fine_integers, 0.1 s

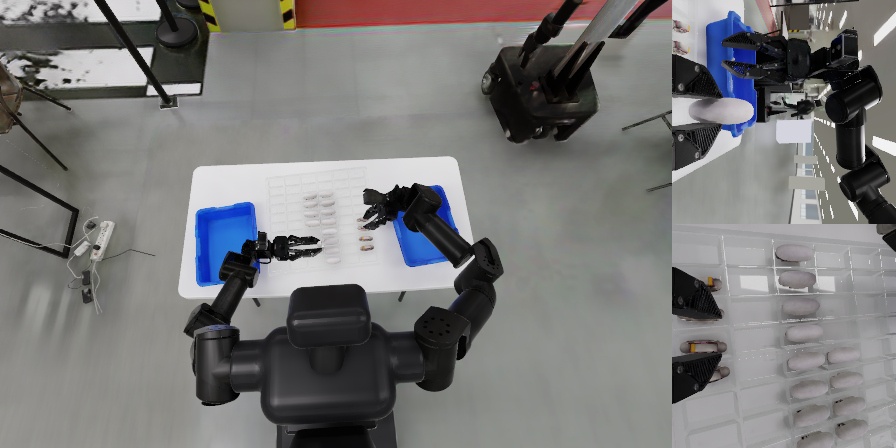R 489 -162 113, 1 47 -88, 100 -4 -2, 32. L 383 26 165, 1 -100 1, -100 -1 1, 22. Camera 6 -22 1328, 37 -2 -93, -5 -100 0
48940,-16226,11260,-19911,-19026,-4795,3180,38320,2552,16520,12144,-11927,12189,2207

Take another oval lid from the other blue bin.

49678,-16082,8951,-20818,-19868,-3420,3246,38376,2674,16513,12165,-11908,12213,0
